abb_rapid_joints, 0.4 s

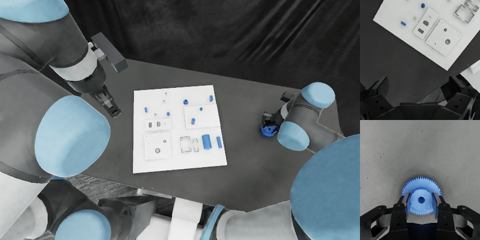R joints -204 -75 128 -143 -90 -4, 461 -308 34, 0 0 -100, -34 -94 0, 31. L joints -203 -116 115 -89 -89 17, 333 261 323, 0 2 -100, -64 -77 -2, 85. Camera 143 26 758, 37 7 -93, 18 -98 0
T_ROB_R: MoveAbsJ [-204.1,-75.4,128.2,-143.0,-90.0,-4.3], vmax, fine, tool0;
T_ROB_R: g_MoveTo 30.9;
T_ROB_L: MoveAbsJ [-203.0,-116.5,115.2,-88.6,-88.9,16.8], vmax, fine, tool0;
T_ROB_L: g_MoveTo 85.0;

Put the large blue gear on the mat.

T_ROB_R: MoveAbsJ [-204.2,-75.1,128.5,-143.5,-90.0,-4.3], vmax, fine, tool0;
T_ROB_R: g_MoveTo 0.1;
